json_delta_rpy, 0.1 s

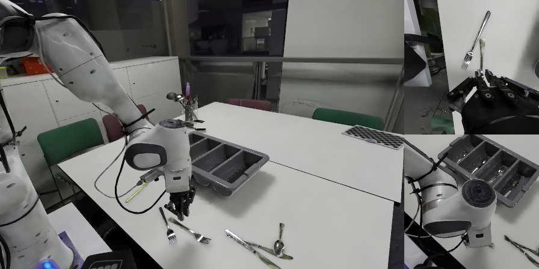R 371 -208 87, 0 1 -100, 100 5 0, 20. Camera 35 -645 639, 66 63 -42, 67 -74 -6

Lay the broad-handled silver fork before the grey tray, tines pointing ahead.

{}
